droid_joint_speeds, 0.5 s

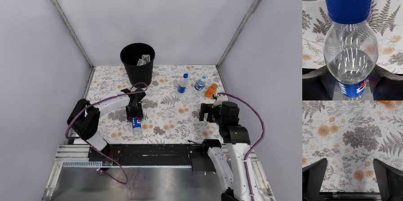R joints -2 28 39 -49 -2 -1, 188 -304 185, 79 1 -61, 1 -100 0, 87. L joints -38 96 62 -55 0 -47, 196 123 63, 3 -1 -100, 15 -99 2, 51. Camera -123 11 855, 51 1 -86, 0 -100 -1

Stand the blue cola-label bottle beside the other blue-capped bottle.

[0.00, 0.00, 0.00, 0.00, 0.00, 0.00, 0.00, 0.00, 0.00, 0.01, -0.01, 0.00, 0.01, 0.67]
